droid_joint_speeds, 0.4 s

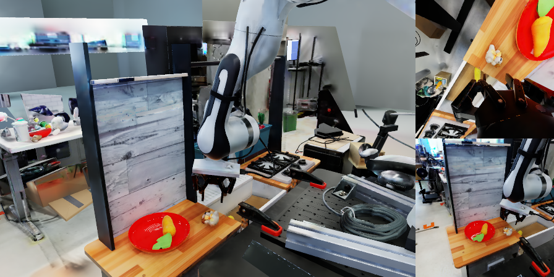R joints 5 54 -4 -114 10 174 45, 576 -12 169, 11 -3 -99, 78 62 7, 58. Camera 34 590 635, 65 -70 -30, -73 -68 0

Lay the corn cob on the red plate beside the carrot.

[-0.32, 0.21, 0.09, 0.11, -0.01, 0.13, -0.10, 0.34]
